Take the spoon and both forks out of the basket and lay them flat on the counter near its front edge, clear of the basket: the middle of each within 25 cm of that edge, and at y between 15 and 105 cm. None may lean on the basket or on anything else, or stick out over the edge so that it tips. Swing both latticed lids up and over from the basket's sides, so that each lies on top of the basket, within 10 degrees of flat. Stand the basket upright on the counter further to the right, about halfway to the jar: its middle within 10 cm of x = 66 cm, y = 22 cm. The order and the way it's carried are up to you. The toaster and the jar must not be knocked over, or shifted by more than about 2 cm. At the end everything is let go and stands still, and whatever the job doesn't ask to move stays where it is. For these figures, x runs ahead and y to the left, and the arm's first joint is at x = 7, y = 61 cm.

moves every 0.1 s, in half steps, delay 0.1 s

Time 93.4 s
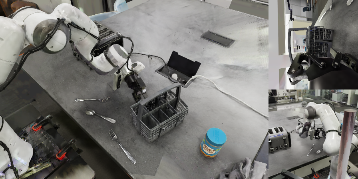C547 R511677391541525412485597520088e420579390

R503492486
R501492490
R500492492
R500492492500498496460
R500492492500498496460
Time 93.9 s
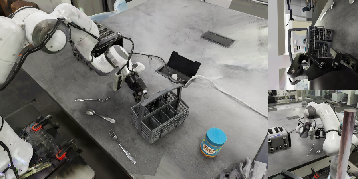C547 R512677390541525412485597520087e420579389

R500494494500498498460
R496500498500500500460
R494510500500500500460
R492520502500500502460
R492528500500500502460
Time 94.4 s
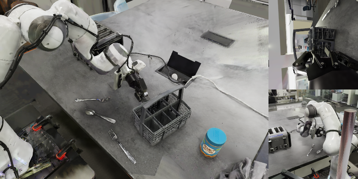C547 R513671389543523413488597520039e419576388

R492538500502500504461
R492546502504500506470
R490556501504500506479
R490564503506500508488
R490572503505500510500
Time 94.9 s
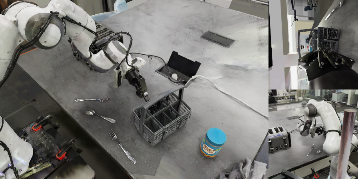C547 R513669390544522413489597519000e418575388

R490552499502504506500
R496524502
R504500506
R507488510
R506484508
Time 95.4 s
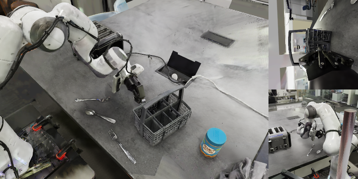C547 R511678389543524413486597520000e420578389

R502488502
R498492498
R496496498
R496498498
hold
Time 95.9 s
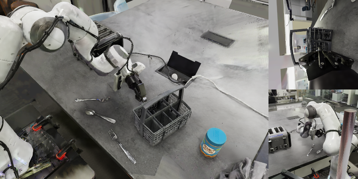C547 R512676390542524413487597521000e420578389

hold
hold
hold
hold
R494492506500490498514
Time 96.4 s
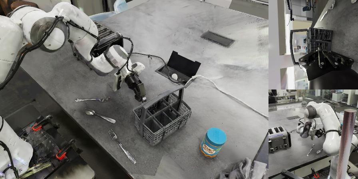C547 R512676389542524412487597520000e419577389

R490484509502482498500
R485478511502474496519
R485472511504468494511
R486472507504474494540
R486476501504482494540
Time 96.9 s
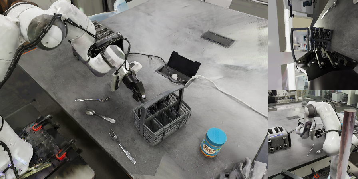C547 R511675392550523417484597518022e418575389

R490482499506486496540
R496488500506488496540
R498490498504490494540
R498492498504492494540
R496494498504494496533
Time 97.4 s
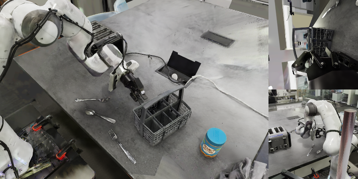C547 R510673392553524419485597519064e416571387

R496494498502496498524
R498496498500496498515
R500498498500498498507
hold
hold
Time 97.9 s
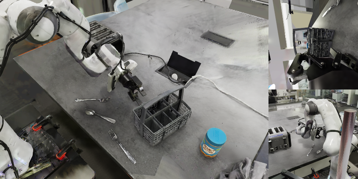C547 R509672391555524420486597520088e415569386

hold
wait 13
R511506485
R519508473
R519508471
R520510469
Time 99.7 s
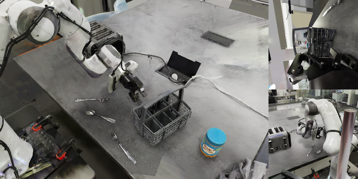C547 R511673390555524420486597519088e415569387

R517512471
R513512475
R511512477
R509510478
R509510478
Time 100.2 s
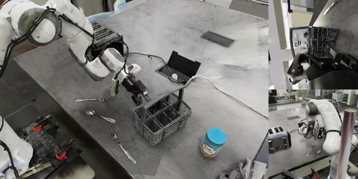C547 R514674386555523420486597519088e417570386

R507508482
R507508482
R507508480
R507508482
R503506486
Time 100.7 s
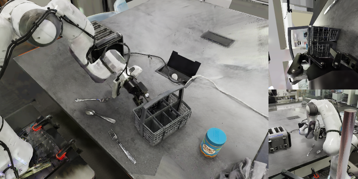C547 R516675384555523420486597519088e417571386

R501506488
R498504492
R498504492
R498504492502500502460
R498504492502500502460
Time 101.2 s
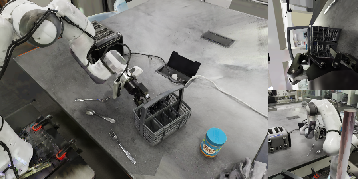C547 R516676383555524420486597519085e418571385

R496502494502500502460
R494504494502500502460
R492508494502500502460
R492508494502500502460
R492508494502500502460
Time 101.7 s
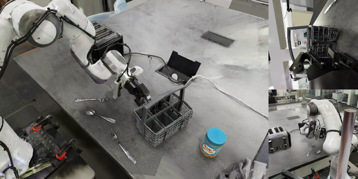C547 R517675383556523420486597519074e418570385

R492508494
R492508496
R492508496
R492508496
R492508496
R492508496
R492508496
R492508496
R492508496
R492508496
R492508496
R492508496
R488510499515502513490
R484512505529502521490
R479514513542502532490
R473514521550502537490
R469512522554500541490
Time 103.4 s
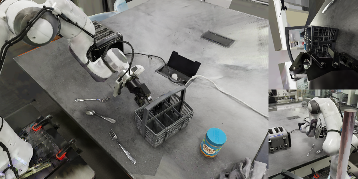C547 R517676383553539424478592532075e417565379

R467510522554500541490
R467508524552500541490
R467506524552500539490
R469506518537500530490
R473506513523498519490
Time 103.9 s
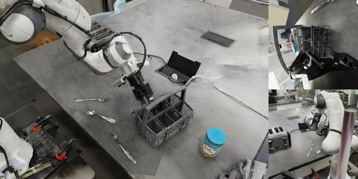C547 R515676386542568440462574556077e416556369

R476506509509500512514
R478506507506500508512
R478506507504500508512
R480504505504500508507
R488496503
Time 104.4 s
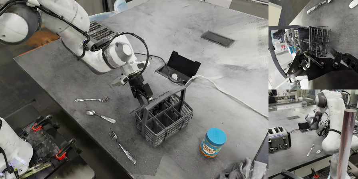C547 R513677387539573445458568560088e415554366

R492496502
R494496500
R498496500
hold
R502496498
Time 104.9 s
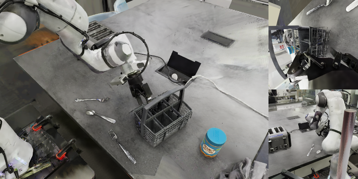C547 R512677388538575445456566561088e414554366

R502496498
R502492500487500489500
R500488504473500481500
R500484506459500472500
R501486514454500464500
R507492518452500462500
R517496519452500458500
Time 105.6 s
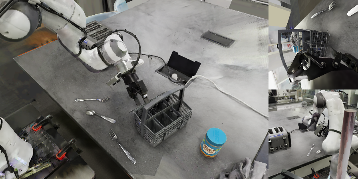C547 R508675387543562434462579548088e413555370

R525498517452500458500
R529498519452500456500
R544498500462498462500
R559496483472498469500
R563482475481498475500
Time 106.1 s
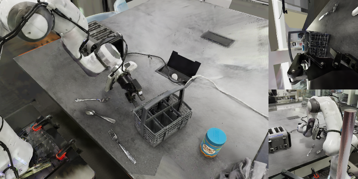C547 R507675387552535422476594526088e414564382

R561466475485498477500
R536450506487498477500
R512444535487496479500
R497436554487496479500
R489428560487496481500
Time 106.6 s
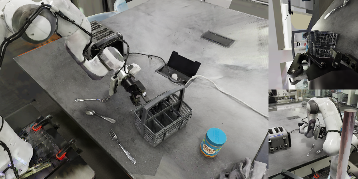C547 R511671384553525419483597518088e414566384

R489420556491496484500
R492416548495498488500
R494410536497498490500
R497404526498500494500
R503402510498500494500
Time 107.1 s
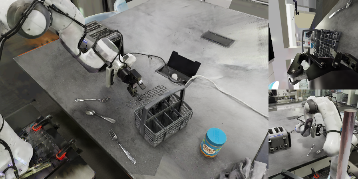C547 R508659392556520419487598515088e410563384

R508400496
R517408477496500494500
R526416461496500494500
R539436446496500494500
R549452438496498494500
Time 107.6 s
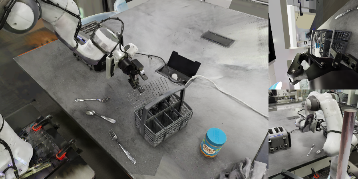C547 R511645388554520418487598515088e407557379

R553480441500494496494
R555502447504494500494
R542518466510494504476
R531526486518494509481
R522530499523492511464
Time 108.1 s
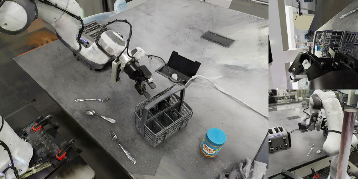C547 R517646377553524419485597519075e408554374

R514532503527494515474
R508534502531496518465
R508534500533498520474
R506522502525498513483
R506520502523498513476
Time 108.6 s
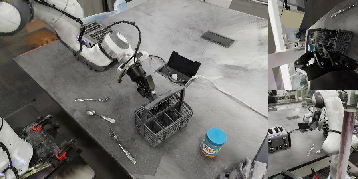C547 R519655376549547427472588537025e409552369

R504522504521498513484
R504522506521500513486
R504518504519500511500
R506516502519500511500
R506514502519498511500
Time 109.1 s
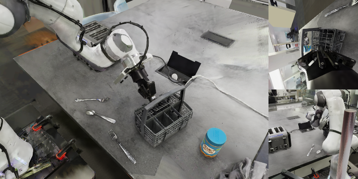C547 R519660376544561434465580549010e409550365

R506514500519498513500
R506512500519498513500
R504506500514498509500
R502504502508500504500
R500504502
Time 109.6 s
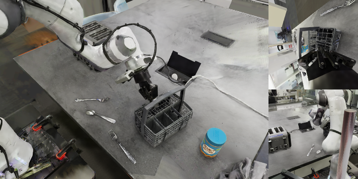C547 R520662376540570441459571557009e410549362

R500504504
R502504504
R502504504
R502504504
R502504504
R502504502
R502504502
R502504502
R502504502
R502504502
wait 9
R493474512512500505500
R485444523522500509500
R481420523533500514500
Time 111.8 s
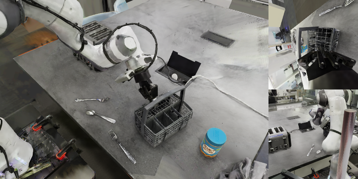C547 R519662378537575445457567561009e408548360

R481396515539502514500
R486382499543502514500
R489378487545502514500
R493386474545500516500
R498394468543500516500
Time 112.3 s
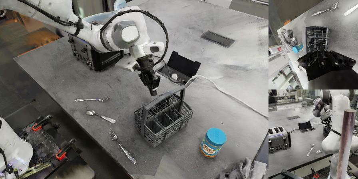C547 R518648382527590466453543577009e403543353

R506406456543500516500
R514414451543500516500
R521430439543502518500
R523440431541502520500
R528456425541500522513
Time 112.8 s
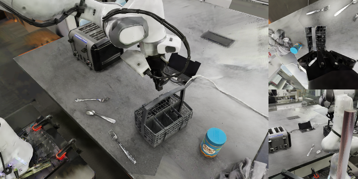C547 R523633373515599500452507587009e400540345

R532468425541500522513
R538488428543500522521
R544502430543500522512
R543514432543500522522
R545522434543498524515
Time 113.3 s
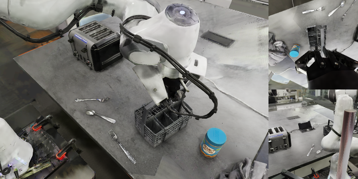C547 R528631361505596528454477586031e407543341

R543530440543498524522
R543536442543498522516
R539544448543498522519
R534548452545498522511
R530554459545496524521
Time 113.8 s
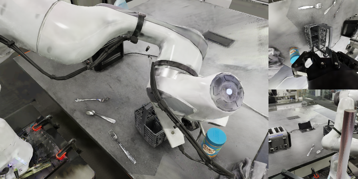C547 R536641348494581559462444573065e425557332

R526558463545496524512
R521564473545496522522
R517568479545496522513
R506568490545496522511
R500568498545496522500
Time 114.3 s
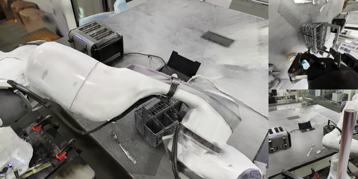C547 R539655343486557581472419551088e439577320

R494564508543496522500
R489556513539494520500
R487540513529494517500
R485528515521494515500
R485516515513494513500
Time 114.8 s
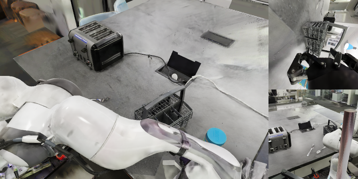C547 R538669345484532593480406528088e445596312

R483508515509492510500
R483502515505492510500
R481500511505492510500
R482502509503494510500
R480502507503494510500
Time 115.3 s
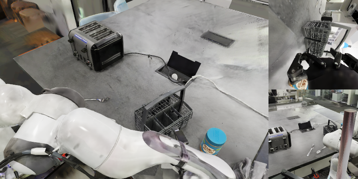C547 R537672348483526595482404522088e445602311

R480504507503494510500
R480500507503492510500
R482496505502492508500
R484492503500492508500
R486490501500492506500
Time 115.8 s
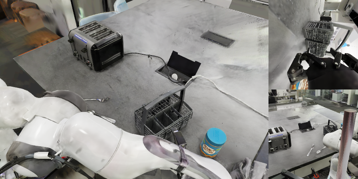C547 R536675349483522596484403519088e446605311

R486488501498492506500
R484488499498492506500
R488492499498494506500
R490498498496496506500
R492502498496496506500
